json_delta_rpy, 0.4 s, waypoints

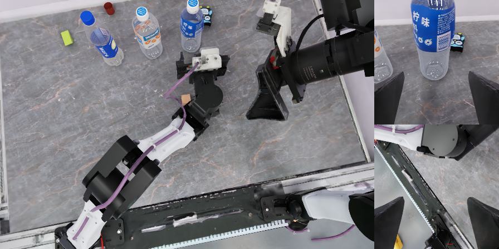R 266 -158 301, 9 71 -70, 69 -55 -47, 85. L 470 -78 112, 100 0 0, 0 -100 -1, 84. Camera 145 -5 753, 19 -2 -98, -14 -99 0

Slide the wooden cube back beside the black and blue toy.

{"right": {"position": {"x": -0.1, "y": 0.0, "z": 0.0}}, "left": {"position": {"x": 1.3, "y": 0.8, "z": -9.2}, "rotation": {"roll": 0.9, "pitch": 0.7, "yaw": 0.3}, "grip": 1.00}}
